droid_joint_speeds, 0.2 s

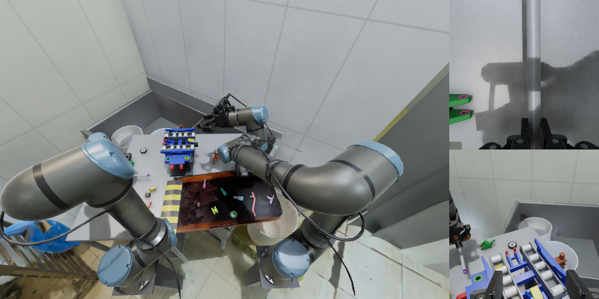R joints -60 -99 -112 -2 122 -18, 562 25 368, 39 82 -43, 91 -43 0, 65. L joints -53 -101 -123 -42 94 125, 454 500 67, 0 8 -100, -100 -3 -1, 13. Camera -92 -51 951, 63 -4 -77, -4 -100 2

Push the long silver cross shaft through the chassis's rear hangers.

[0.03, 0.16, 0.12, -1.02, 0.22, -0.85, 0.26, -0.12, 0.27, -0.01, -0.27, -0.04, 0.39, 1.00]
